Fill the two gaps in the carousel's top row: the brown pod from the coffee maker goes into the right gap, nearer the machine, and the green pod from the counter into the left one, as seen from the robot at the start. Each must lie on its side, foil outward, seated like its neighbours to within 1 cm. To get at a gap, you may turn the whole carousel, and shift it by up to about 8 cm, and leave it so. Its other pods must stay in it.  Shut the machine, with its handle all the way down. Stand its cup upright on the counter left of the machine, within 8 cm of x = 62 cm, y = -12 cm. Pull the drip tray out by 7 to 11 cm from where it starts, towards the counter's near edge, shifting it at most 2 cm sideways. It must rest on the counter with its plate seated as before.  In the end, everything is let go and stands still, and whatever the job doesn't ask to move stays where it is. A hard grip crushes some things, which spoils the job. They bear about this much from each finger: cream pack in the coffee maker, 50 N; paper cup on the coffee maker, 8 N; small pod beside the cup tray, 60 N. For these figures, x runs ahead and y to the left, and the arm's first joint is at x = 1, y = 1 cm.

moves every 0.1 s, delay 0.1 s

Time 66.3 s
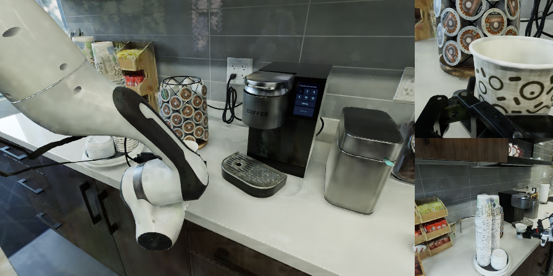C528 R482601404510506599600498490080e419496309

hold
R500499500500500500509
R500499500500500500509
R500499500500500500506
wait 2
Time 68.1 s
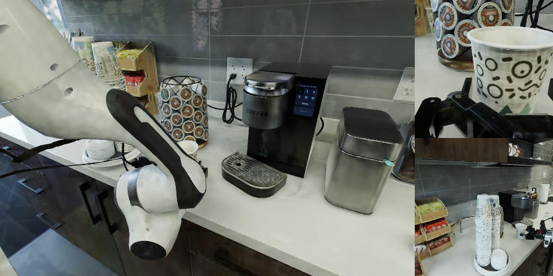C528 R482603397513509599599500487089e417495307

R501485447494508501460
R525480460491505502460
R547478472487502503460
R562481486483501506460
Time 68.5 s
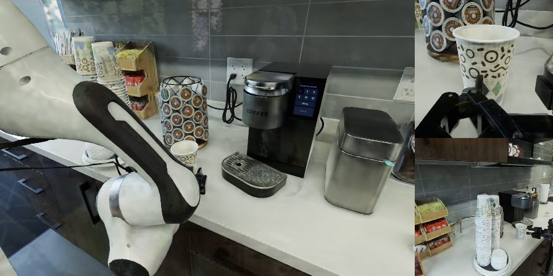C528 R487600384521514597598498479060e412490303

R573485497481502507460
R571496507479505507460
R567506514478507508466
R552514515482507507476
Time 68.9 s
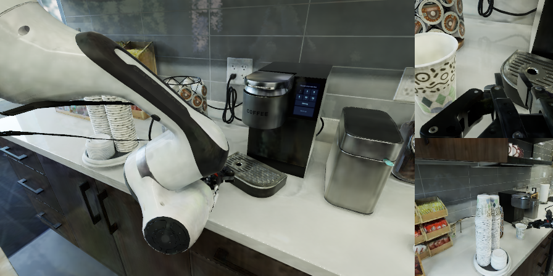C528 R508594381524532592597498476019e411489304

R542518513486506507486
R528518506491504505500
R518516499494503504500
R512512496496502503500
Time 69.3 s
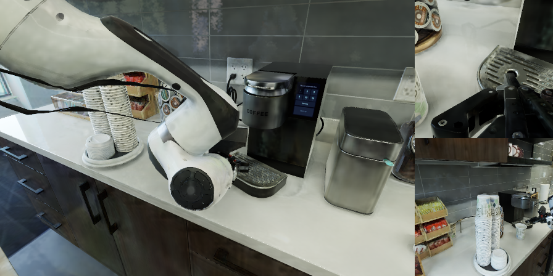C528 R518596386527544586596499471000e413492308

R508509495497501503500
R506507496497501502500
R505506498498501502500
R503505499
